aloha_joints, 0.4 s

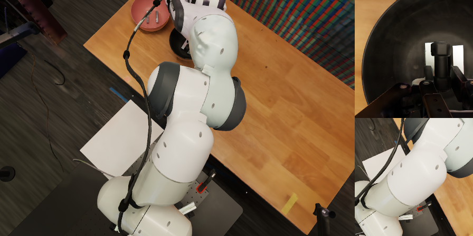R joints 13 50 24 -79 -15 110 28, 554 352 52, -27 -8 -96, -21 98 -2, 21. Camera 139 22 1006, 14 14 -98, 71 -71 0
[0.232, 0.875, 0.420, -1.379, -0.261, 1.917, 0.483, 0.25]

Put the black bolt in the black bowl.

[0.238, 0.908, 0.425, -1.350, -0.266, 1.932, 0.455, 0.00]
